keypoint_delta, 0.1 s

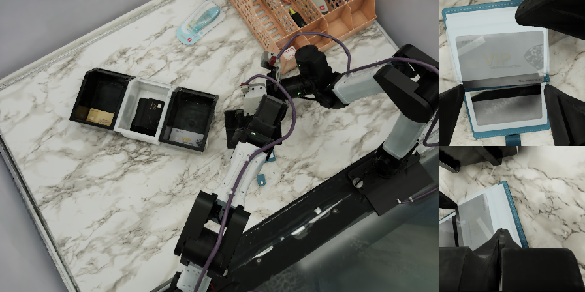R 106 1029 382, -92 36 -11, 9 48 87, 0. L 90 1027 304, -2 85 53, 99 -4 10, 87. Camera 1062, 0 97 25, 100 0 0

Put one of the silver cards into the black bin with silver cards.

R502503498503503495503504495 L505503500495504501487495498
